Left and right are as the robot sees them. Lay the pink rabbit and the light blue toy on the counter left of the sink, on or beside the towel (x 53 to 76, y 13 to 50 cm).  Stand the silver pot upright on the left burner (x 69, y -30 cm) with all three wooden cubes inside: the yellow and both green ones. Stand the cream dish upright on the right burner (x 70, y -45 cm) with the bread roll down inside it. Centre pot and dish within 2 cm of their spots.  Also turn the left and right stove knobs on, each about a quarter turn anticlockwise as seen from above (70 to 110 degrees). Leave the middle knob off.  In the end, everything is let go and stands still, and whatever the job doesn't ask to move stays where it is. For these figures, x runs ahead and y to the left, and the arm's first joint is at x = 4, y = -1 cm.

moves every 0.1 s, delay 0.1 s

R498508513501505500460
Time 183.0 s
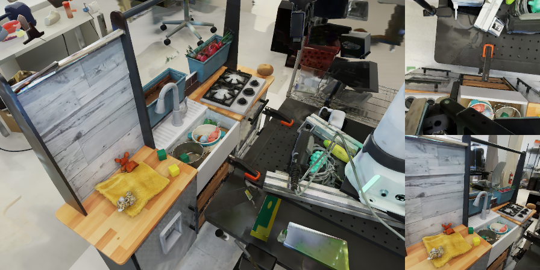C545 R568597435515598492458499409089e628489354

R496516525501509500460
R495517527501510500460
R496523533501513500467
R496527537501516500476
R496530540501518500486
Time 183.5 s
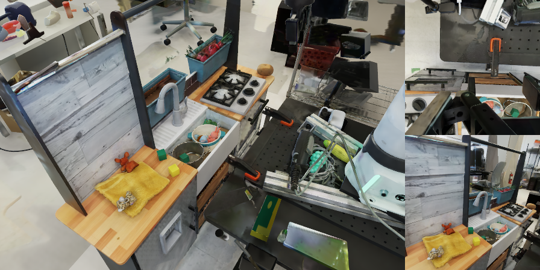C545 R567603442514599492448500414050e623488360

R497532542501520500495
R497533544501521500500
R497534544502521500500
R497534544502520499500
R497534544502520499500
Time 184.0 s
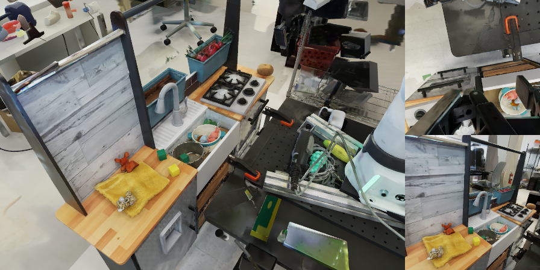C545 R567616457511599491428501431045e609489374

R496534544502520499500
R497534544502521500500
R497534544502521500500
R498534544502520500500
R498534544502520499500
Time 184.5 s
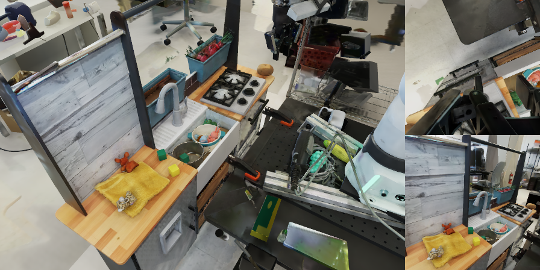C545 R566627470508599491415502448045e599493387

R498535545502520499500
R498535545502520499500
R498536545502520500500
R498536545503521500500
R498536545503521500500
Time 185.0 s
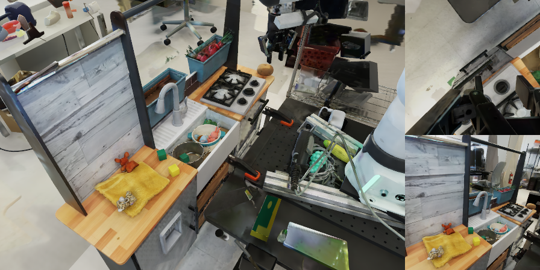C545 R565640485505600492404503473045e588502401

R498536544502520499500
R497536544502520499500
R497536545502520500500
R497536545503520500500
R497537545503520500500
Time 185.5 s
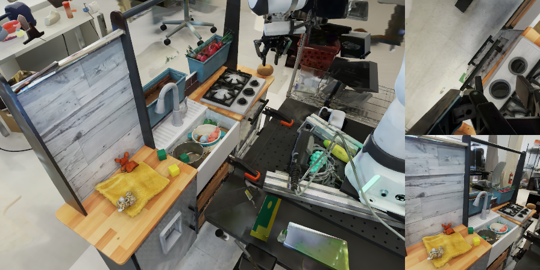C545 R565652500504600493400504496045e582513413

R496537544502520500500
R496537544502520500500
R495537544502520501500
R495537544502520501500
R496538543502521501500
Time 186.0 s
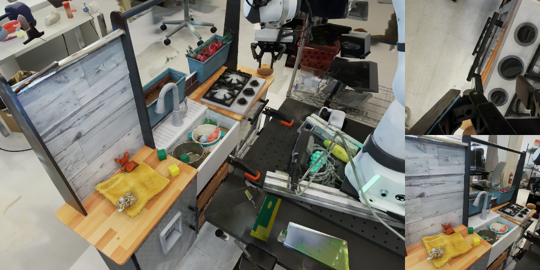C545 R564663512503600496402503518045e578526422

R496539542502521501500
R496538538501520501500
R496536537501519501500
R496533534500518501500
R496529531500516501500
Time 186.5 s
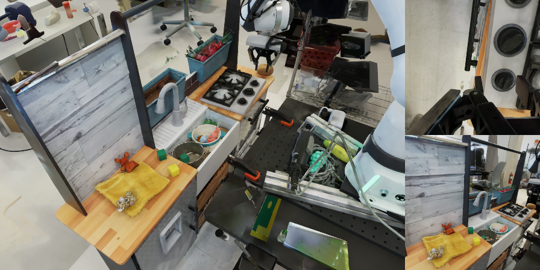C545 R563676527501600499410502543045e576542430

R496525527500514501500
R497520522499511501500
R498516517499509501500
R499514514499508501500
R499512511499507501500
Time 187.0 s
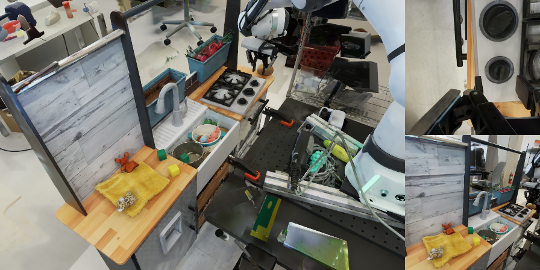C545 R563682533500600500415500552045e577552434

R500511509499507500500
R500510508499506500500
R500510507499506500500
R500510507499506500500
R501508505498505500500
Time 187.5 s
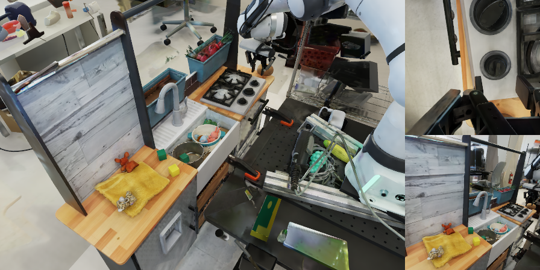C545 R562685536500600501418500557045e577557435

R501506503498504500500
R501504501498503501500
R501503500498502501500
R501502499
R501502498
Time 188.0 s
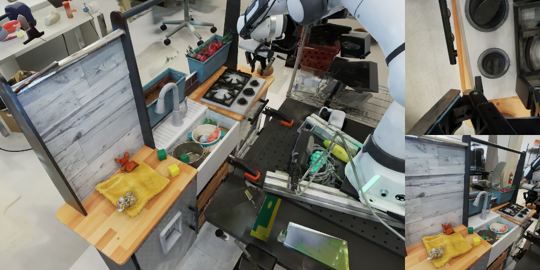C545 R562686537500600501419500559045e578560435

R501502499
hold
hold
hold
hold
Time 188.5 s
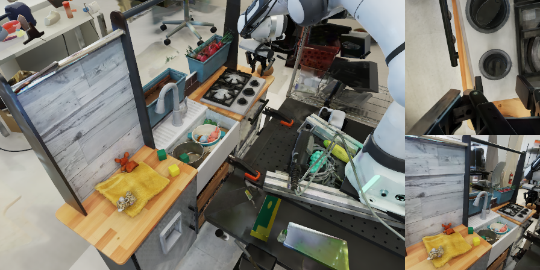C545 R563686537500600499420500560045e578561436

hold
hold
R498508503
R495515506
R495517507
R497519505
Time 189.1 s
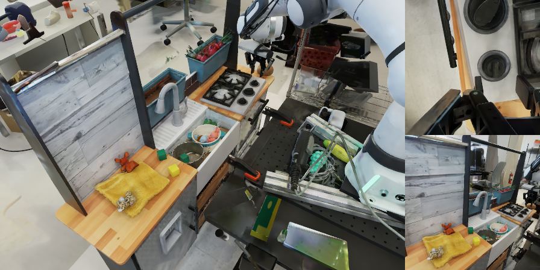C545 R561689538500600499420500560045e579564436

R498519503
R499514501
R499512502
R498510502
R498508503
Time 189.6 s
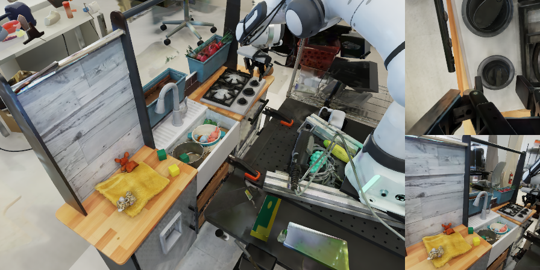C545 R562695538500600499420501560045e579569436

R499509502
R499509501
R499510500
R498507501
R498505502
